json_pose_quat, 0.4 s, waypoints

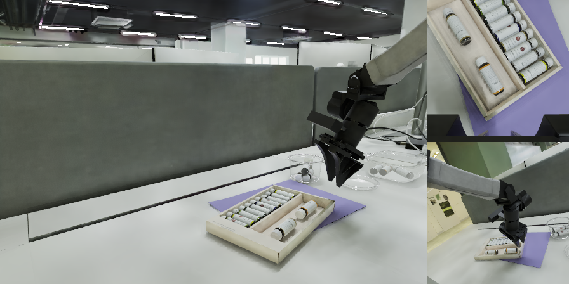R 425 -99 80, 27 41 -87, 93 -34 12, 29. Camera 56 535 330, 80 -56 -21, -57 -82 -3
{"arm": {"position": [0.425, -0.099, 0.080], "rotation": [0.093, -0.784, -0.566, -0.237], "gripper": 0.029}}

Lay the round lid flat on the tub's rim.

{"arm": {"position": [0.418, -0.198, 0.101], "rotation": [0.076, -0.859, -0.345, -0.369], "gripper": 0.030}}
